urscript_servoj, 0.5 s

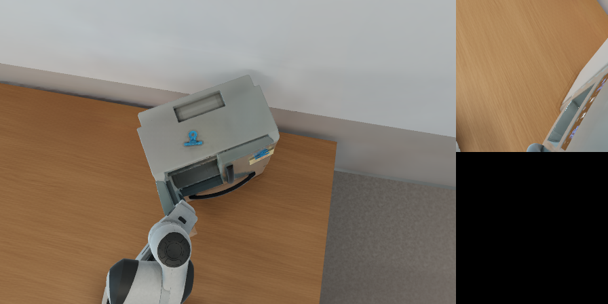R joints 41 -56 -41 -120 -20 83 -12, 328 -145 571, 12 26 -96, 90 -43 0, 0. Camera 317 -326 1740, 22 4 -97, 20 -98 0
servoj([0.7082, -0.9826, -0.7135, -2.0880, -0.3414, 1.4496, -0.2091])
rq_move(255)

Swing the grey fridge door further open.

servoj([0.7915, -0.8566, -0.9094, -1.9214, -0.3966, 1.5630, -0.2732])
